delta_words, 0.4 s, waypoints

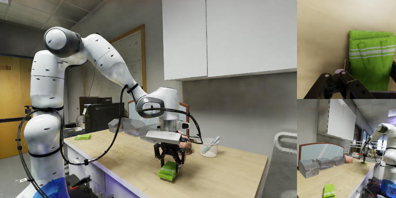R 84 324 607, 0 100 0, -86 0 51, 64. Camera 352, 0 4 100, 100 3 0

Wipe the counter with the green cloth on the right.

R right 10 down 5 away 5 ccw 1 close 10
